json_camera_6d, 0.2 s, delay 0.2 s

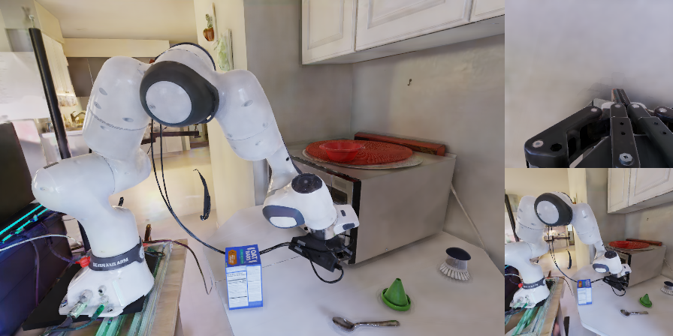R 267 283 768, 41 73 55, -67 -17 72, 0. Camera 551, -5 -96 -28
{"arm": {"position": [0.267, 0.283, 0.768], "rotation": [-0.617, 0.664, -0.423, -0.674, -0.168, 0.720], "gripper": 0.000}}

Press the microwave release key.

{"arm": {"position": [0.284, 0.279, 0.785], "rotation": [-0.615, 0.673, -0.411, -0.677, -0.182, 0.714], "gripper": 0.000}}
